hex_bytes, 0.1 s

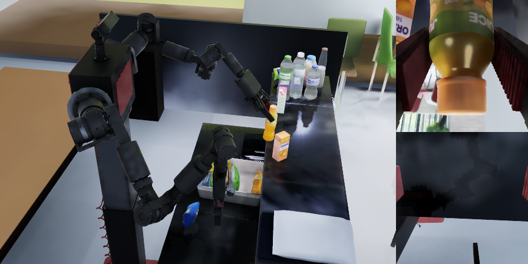R 76 1134 1120, 1 100 1, -14 1 -99, 86. L 316 970 1541, 62 73 -29, 40 2 92, 42. Camera 1513, 0 56 83, 100 0 0

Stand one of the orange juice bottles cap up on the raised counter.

8008008008008008000007CD86785B7E27F2822A1D
